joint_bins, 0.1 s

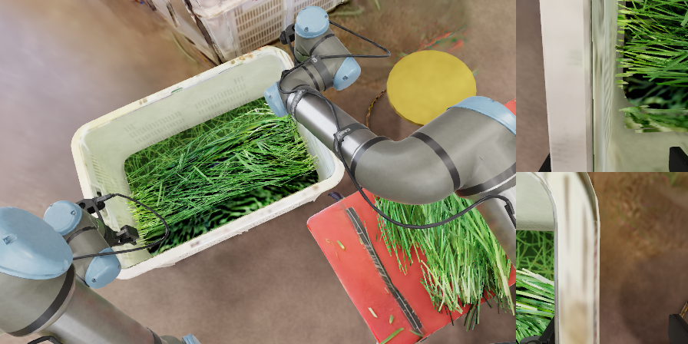R joints -63 -159 -51 -55 91 9, 827 -78 304, 10 6 -99, 32 -95 -2, 88. L joints -56 -121 -135 -16 93 16, 401 487 312, -3 2 -100, 31 -95 -3, 87. Camera 147 -21 1496, 33 9 -94, -10 -99 -13

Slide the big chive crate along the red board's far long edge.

129 127 127 128 129 128 254 130 127 129 128 129 131 254
